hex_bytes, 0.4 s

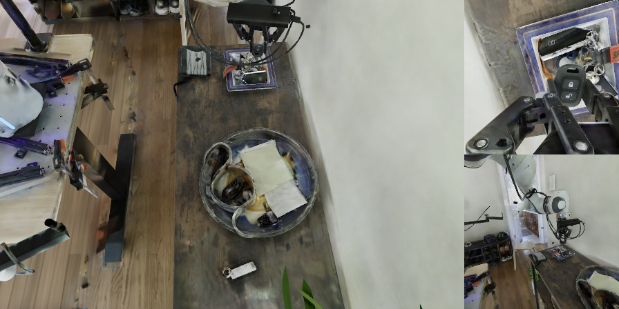R 72 591 625, 6 100 -3, -98 6 19, 33. Camera 700, 0 89 45, 100 0 0

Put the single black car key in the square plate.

7FC80180680B7FA7FBFF0
